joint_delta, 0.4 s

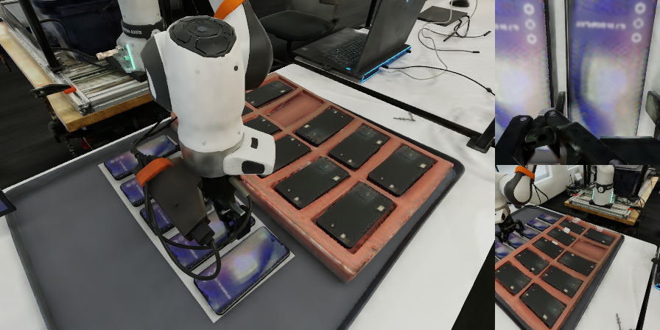R joints -30 47 6 -93 -7 140 -103, 621 -285 22, 0 0 -100, -99 11 0, 78. Camera 858 -480 466, -47 54 -69, 74 67 2

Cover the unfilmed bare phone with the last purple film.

R492436507469506469496510
